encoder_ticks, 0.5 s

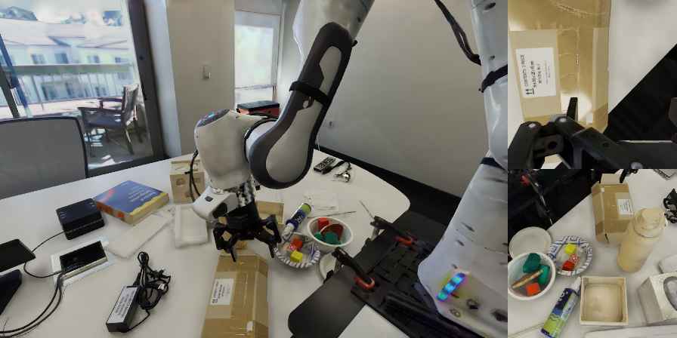R joints -2 29 35 -136 -31 141 -76, 336 254 179, -18 -17 -97, -68 -69 25, 87. Camera 22 541 631, 67 -59 -46, -65 -76 2
2025,2375,2450,495,1690,3656,1181,87

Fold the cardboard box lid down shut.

done
